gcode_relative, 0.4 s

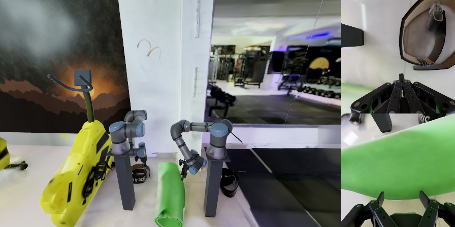R 191 -122 205, -25 40 -88, 97 7 -24, 88. L 300 299 189, -16 -10 -98, 98 13 -17, 2. Camera -870 -110 1289, 94 8 -33, 8 -100 -1

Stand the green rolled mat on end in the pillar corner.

T1 G91 G1 X-4.2 Y-10.7 Z-31.2 A1.1 B-0.9 C0.0 S87.6
T2 G91 G1 X-65.6 Y-55.7 Z5.9 A-3.6 B2.5 C0.3 S0.4
